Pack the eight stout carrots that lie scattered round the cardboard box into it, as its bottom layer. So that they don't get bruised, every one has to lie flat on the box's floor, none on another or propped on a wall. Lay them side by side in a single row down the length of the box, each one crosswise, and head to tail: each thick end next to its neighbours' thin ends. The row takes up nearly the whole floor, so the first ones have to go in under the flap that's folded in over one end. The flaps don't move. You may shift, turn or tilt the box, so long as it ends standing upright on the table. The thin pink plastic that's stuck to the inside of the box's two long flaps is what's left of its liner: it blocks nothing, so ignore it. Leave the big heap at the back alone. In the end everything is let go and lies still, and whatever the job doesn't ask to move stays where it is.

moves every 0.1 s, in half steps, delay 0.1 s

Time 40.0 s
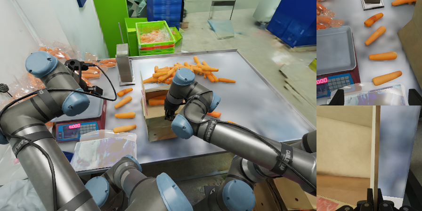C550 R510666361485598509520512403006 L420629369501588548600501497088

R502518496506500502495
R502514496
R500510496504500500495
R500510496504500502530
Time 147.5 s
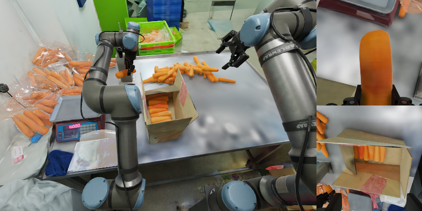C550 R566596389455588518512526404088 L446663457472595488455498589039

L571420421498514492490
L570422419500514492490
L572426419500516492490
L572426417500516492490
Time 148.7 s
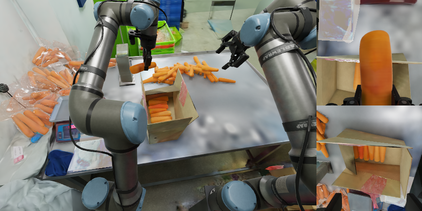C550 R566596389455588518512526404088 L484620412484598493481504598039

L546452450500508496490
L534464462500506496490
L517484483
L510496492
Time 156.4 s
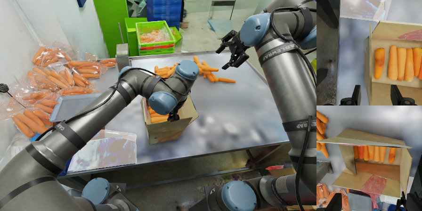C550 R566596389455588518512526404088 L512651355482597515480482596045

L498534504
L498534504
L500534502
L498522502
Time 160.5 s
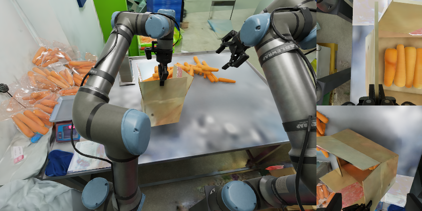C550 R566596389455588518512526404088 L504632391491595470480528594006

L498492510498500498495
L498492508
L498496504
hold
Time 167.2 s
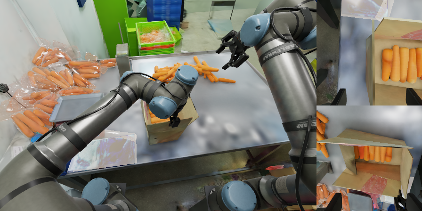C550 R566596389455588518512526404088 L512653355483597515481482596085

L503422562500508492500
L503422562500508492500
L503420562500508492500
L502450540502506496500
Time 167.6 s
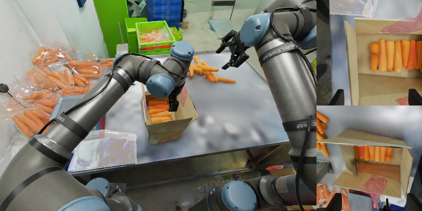C550 R566596389455588518512526404088 L512638366489598516485483597088

L501480516
hold
hold
hold
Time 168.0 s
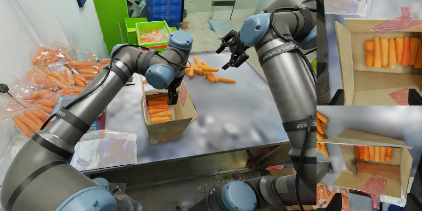C550 R566596389455588518512526404088 L512634370490598517487482598088

hold
hold
hold
hold
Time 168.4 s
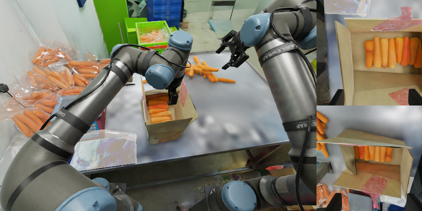C550 R566596389455588518512526404088 L512634370490598517487482597088

hold
hold
hold
hold
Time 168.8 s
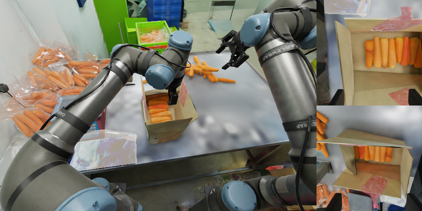C550 R566596389455588518512526404088 L513634370490598517487482597088

hold
hold
hold
hold
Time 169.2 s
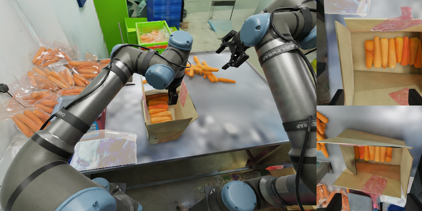C550 R566596389455588518512526404088 L513634370490598517487482597088

done
